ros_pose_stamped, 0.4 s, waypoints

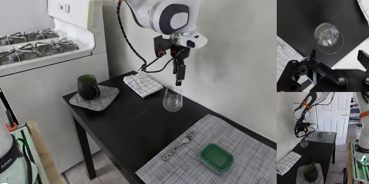R 648 -52 163, 9 4 -99, 67 73 9, 83. Camera 109 -438 507, 54 65 -54, 77 -64 0
pose: {position: {x: 0.6479, y: -0.0520, z: 0.1630}, orientation: {x: 0.363, y: 0.930, z: 0.037, w: 0.036}}
gripper: {position: 0.0829}

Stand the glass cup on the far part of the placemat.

pose: {position: {x: 0.6481, y: -0.0472, z: 0.1584}, orientation: {x: 0.352, y: 0.936, z: -0.002, w: -0.002}}
gripper: {position: 0.0834}
